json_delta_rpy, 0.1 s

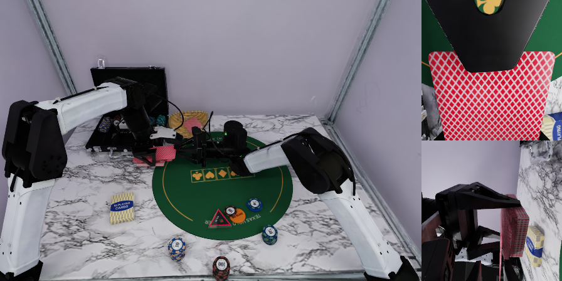R 389 95 125, -4 100 2, 0 2 -100, 19. L 385 177 99, 0 -18 -98, -100 -3 1, 63. Camera -160 -6 637, 76 0 -65, 0 -100 1

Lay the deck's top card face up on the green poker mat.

{"right": {"position": {"x": -0.2, "y": 0.2, "z": 0.4}, "grip": 0.21}, "left": {"grip": 0.61}}
